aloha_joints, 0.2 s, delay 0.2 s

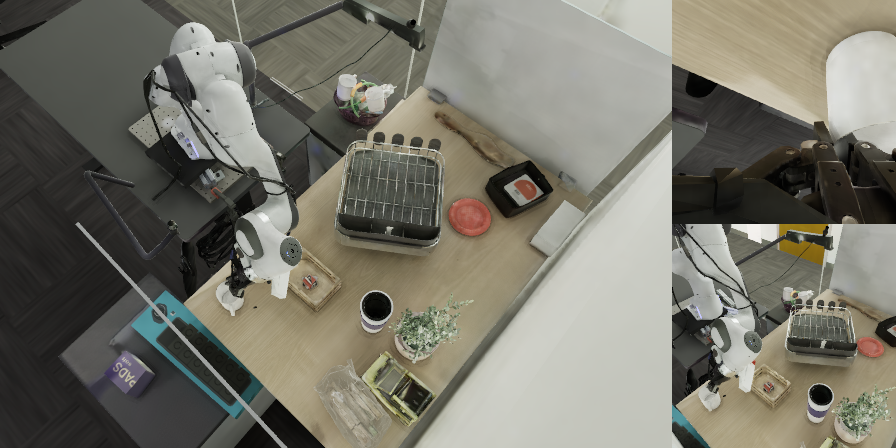R joints -10 33 -15 -111 -26 120 136, 436 -320 282, -48 -33 -81, 58 -82 -1, 11. Camera 999 -508 1687, -29 34 -90, 76 65 1
[-0.177, 0.575, -0.265, -1.938, -0.450, 2.096, 2.382, 0.12]

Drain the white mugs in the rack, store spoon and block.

[-0.174, 0.597, -0.268, -1.917, -0.453, 2.095, 2.394, 0.00]
